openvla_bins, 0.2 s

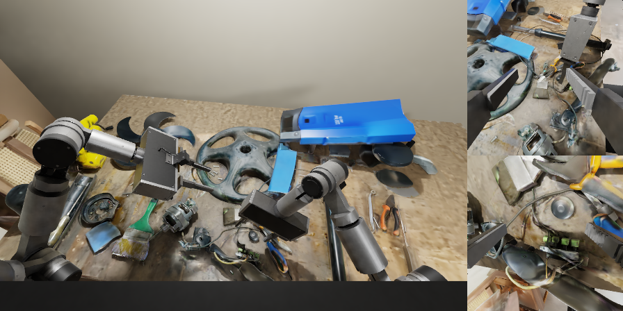R 56 231 674, -34 55 76, 88 48 4, 92. L -69 60 576, 76 34 56, 15 74 -65, 58. Base. Camera 731, -1 -66 -75

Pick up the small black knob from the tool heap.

122 133 131 112 150 115 255 128 128 128 128 128 128 161 128 128 128
